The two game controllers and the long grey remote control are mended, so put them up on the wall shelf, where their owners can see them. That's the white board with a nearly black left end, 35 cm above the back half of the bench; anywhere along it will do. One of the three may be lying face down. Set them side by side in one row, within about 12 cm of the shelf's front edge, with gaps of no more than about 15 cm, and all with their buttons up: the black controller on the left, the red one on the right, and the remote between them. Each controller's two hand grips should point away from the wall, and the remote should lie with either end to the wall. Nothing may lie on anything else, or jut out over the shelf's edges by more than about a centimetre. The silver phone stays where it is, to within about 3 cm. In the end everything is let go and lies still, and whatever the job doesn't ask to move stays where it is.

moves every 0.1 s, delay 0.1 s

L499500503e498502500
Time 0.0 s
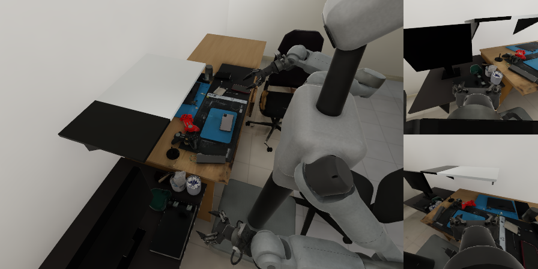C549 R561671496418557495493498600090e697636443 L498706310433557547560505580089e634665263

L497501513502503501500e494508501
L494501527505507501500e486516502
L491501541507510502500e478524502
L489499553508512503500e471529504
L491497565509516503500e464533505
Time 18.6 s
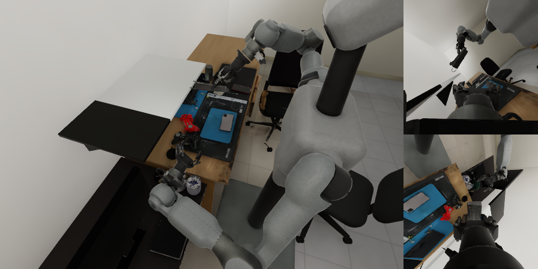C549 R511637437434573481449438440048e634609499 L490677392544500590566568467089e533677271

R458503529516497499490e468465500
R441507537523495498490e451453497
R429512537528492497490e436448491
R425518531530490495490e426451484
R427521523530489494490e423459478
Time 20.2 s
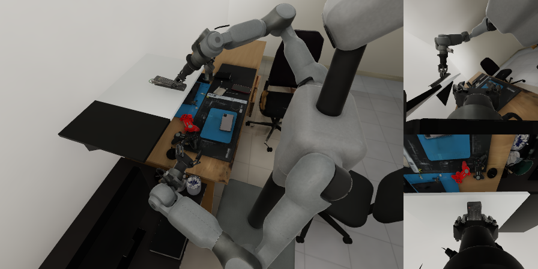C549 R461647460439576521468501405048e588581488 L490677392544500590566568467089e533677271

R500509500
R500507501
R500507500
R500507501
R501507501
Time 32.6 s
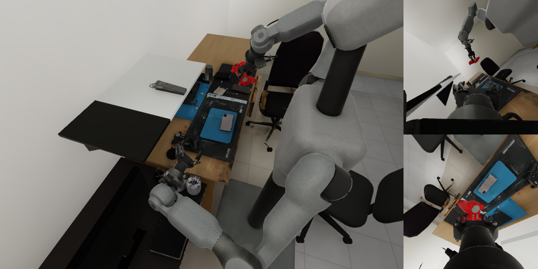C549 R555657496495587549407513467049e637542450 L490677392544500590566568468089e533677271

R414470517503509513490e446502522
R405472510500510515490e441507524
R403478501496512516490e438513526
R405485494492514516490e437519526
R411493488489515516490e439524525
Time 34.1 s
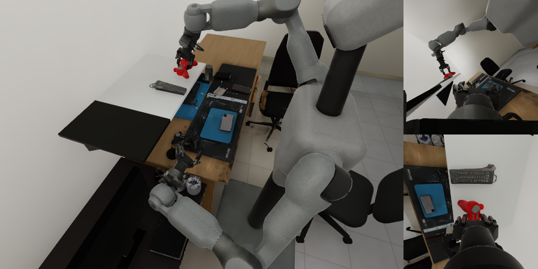C549 R471643495475592531411466530049e582563472 L490677392544500590566568468089e533677271

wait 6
R500504500
R500508500
R500509500
R500508499e499496495
R500506500e499494494
R501505501
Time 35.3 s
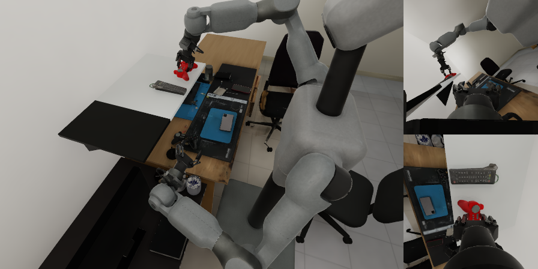C549 R471647494475592530411466531049e582563472 L490677392544500590566568468089e533677271

R500504500
R500505500
R500504500
R501503500e500496495
Re500495495
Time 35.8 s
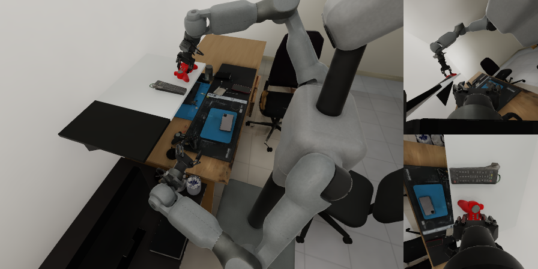C549 R471649494475592530411466530049e581563472 L490677392544500590566568468089e533677271

hold
hold
hold
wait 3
R500500501501500500524
R500500500500500500524
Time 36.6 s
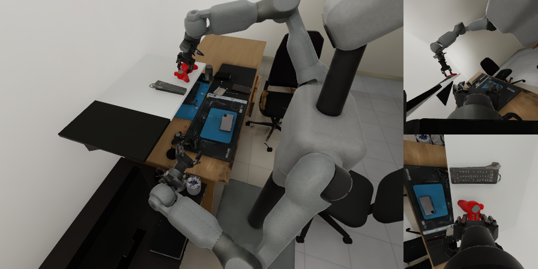C549 R471649494475592531411466530049e581562470 L490677392544500590566568468089e533677271

R500500500500500500522
R500501500500500500508
hold
hold
hold
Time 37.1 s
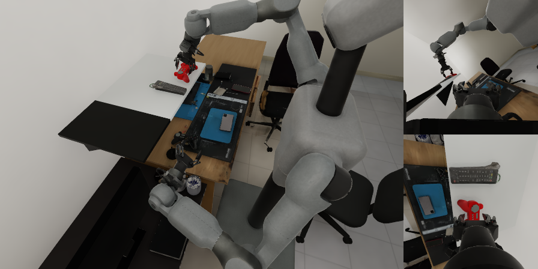C549 R471649495475592531411466530073e581561470 L490677392544500590566568468089e533677271

hold
R504477496
R508454491
R502460494
R498482497
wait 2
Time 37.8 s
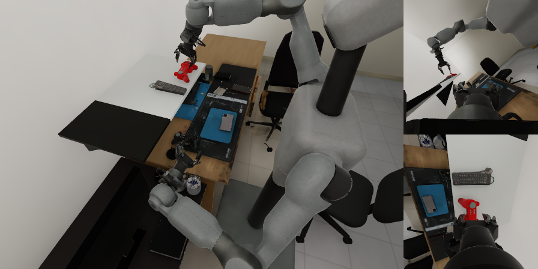C549 R473637493475592531411465530073e584557467 L490677392544500590566568468089e533677271

hold
R501499494502496499500e501497498
R501497478507485497500e505491492
R504495458513471493500e509482483
R512496441518460489500e514475475
R523501433522453486500e520471470
R536509434523452483500e524471467
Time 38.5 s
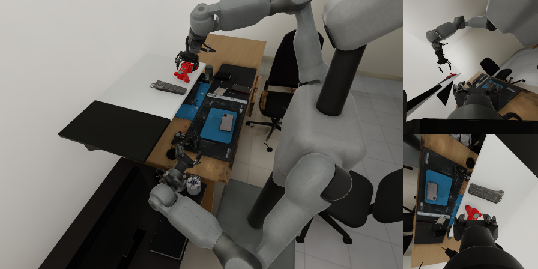C549 R476637474470588537405476481073e588550461 L490677392544500590566568468089e533677271

R548515443523455480500e525474466
R553518458521461480500e524478469
R548517472517471483500e520483475
R533511486511483489500e513490484
R513503495504493496500e507495492
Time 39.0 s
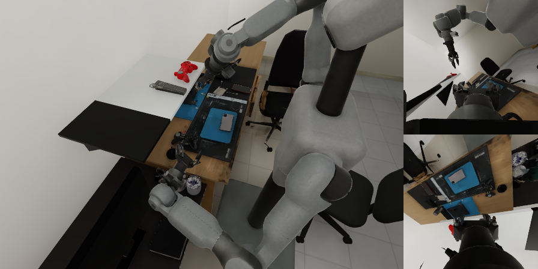C549 R498646452471584545438519424073e598540447 L490677392544500590566568468089e533677271

R502499499
hold
hold
hold
R497504500e495501500
R489516501501498499500e483506504
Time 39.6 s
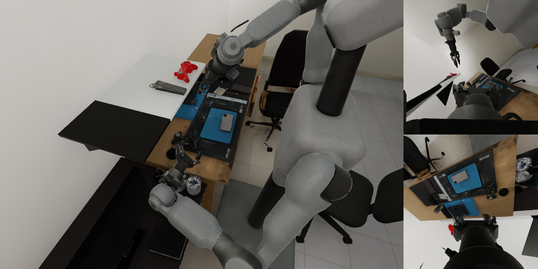C549 R500646451471584546441522422073e599539446 L490677392544500590566568468089e533677271

R479534502501496498500e465513509
R471554499500494497500e450523514
R469571496499493497500e441533517
R470585491498491496500e436543519
R475596486497490495500e435552519
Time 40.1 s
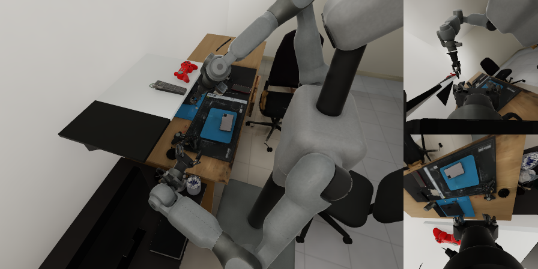C549 R488663452468583545448524418073e582547450 L490677392544500590566568468089e533677271

R482602481496490496500e439560517
R490602476495489496500e447563515
R499596473495490496500e456563512
R504583475495492496500e466557509
R508565477495493497500e477546506
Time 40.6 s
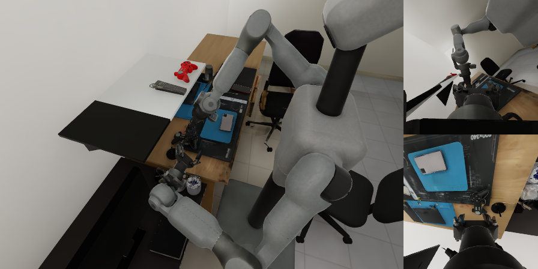C549 R478712442464587533467521408073e554575458 L490677392544500590566568468089e533677271

R506540485497496498500e487529504
R504517493e495513502
R499504498
hold
hold
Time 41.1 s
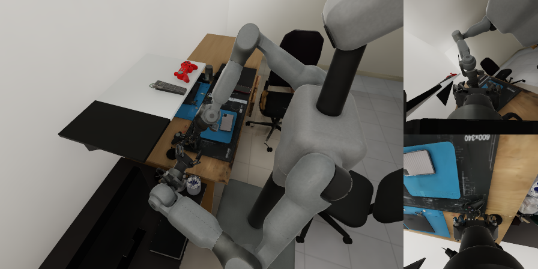C549 R480726437464589528472518406073e548587460 L490677392544500590566568468089e533677271

hold
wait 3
R496508503500500500515
R493515505500500500515
R494518505500500500511
R496516504e498519508
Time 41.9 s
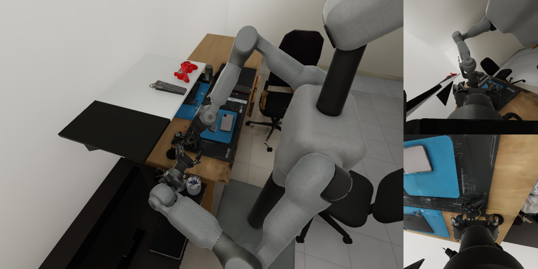C549 R478729438464589528472518406086e547590460 L490677392544500590566568468089e533677271

R497512503e500519510
R498510502
R498508502
R498506502
R498506501e501510506
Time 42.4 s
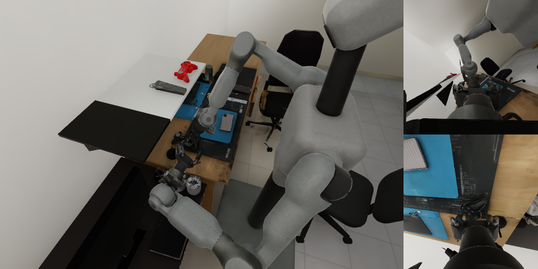C549 R476734439464589528472518406087e546596462 L490677392544500590566568468089e533677271

R498505502e502511508
R499506502
R499505502
R500503501
hold
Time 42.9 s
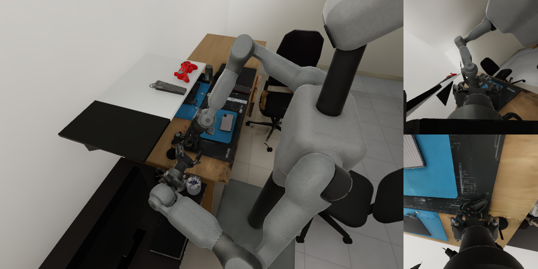C549 R475737440464589528472518406087e547599464 L490677392544500590566568468089e533677271

hold
hold
R500500500499501500460
R500500500500501500460
R500500500500501500460
R501501499500500500460
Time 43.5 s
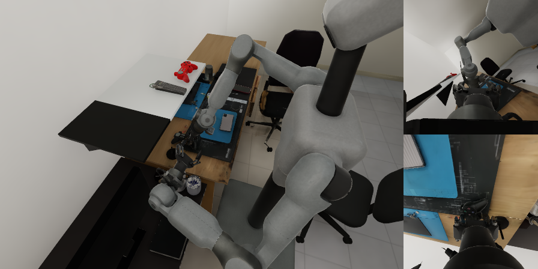C549 R475737440464589528471518406067e547599464 L490677392544500590566568468089e533677271

R501501499500500500460
R501501499500500500460
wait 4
R500497499e501497501
R498487499499498501490e505488501
R496473499498496502490e510475502
R492456502499494504490e517461503
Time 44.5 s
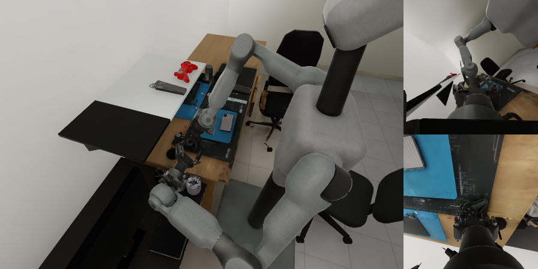C549 R476735438464590526474516405067e548596464 L490677392544500590566568468089e533677271

R491443504499493505490e524452504
R496435501498493506490e532445504
R502429500497492506490e541441503
R510427497497491506490e550439501
R517426496497492506490e557441499
